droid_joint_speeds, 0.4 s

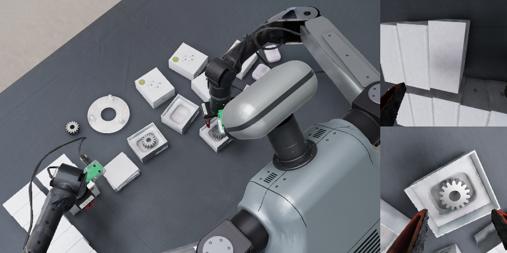R joints 25 154 -62 -10 -86 -58, 329 -86 86, -15 8 -99, 51 86 0, 57. L joints -33 114 -58 22 77 27, 419 374 145, 25 1 -97, -97 -6 -25, 91. Camera -81 399 1390, 32 -28 -90, -66 -75 0

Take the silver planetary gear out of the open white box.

[-0.03, 0.00, -0.02, -0.03, 0.00, -0.02, 0.40, 0.00, 0.00, 0.00, 0.00, 0.00, 0.00, 0.00]
